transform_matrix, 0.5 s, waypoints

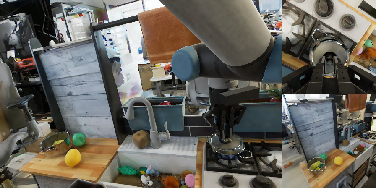R 692 -306 106, 0 0 -100, -53 85 0, 15. Camera 179 -294 428, 86 41 -30, 37 -91 -19
matrix: -0.848 -0.530 0.002 0.692 -0.530 0.848 0.003 -0.306 -0.003 0.002 -1.000 0.106; gripper: 0.015

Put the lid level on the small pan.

matrix: -0.847 -0.532 0.001 0.693 -0.532 0.847 0.005 -0.307 -0.003 0.004 -1.000 0.100; gripper: 0.000
